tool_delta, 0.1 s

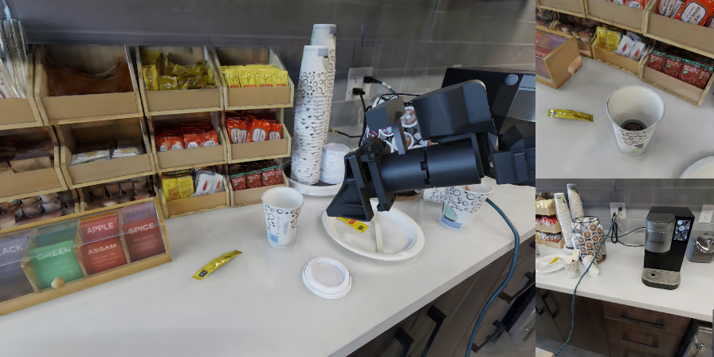R 130 246 382, -73 44 53, 59 0 81, 57. Camera 400, 1 46 89, 100 -2 0

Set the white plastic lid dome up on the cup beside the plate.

R458492489503497498510
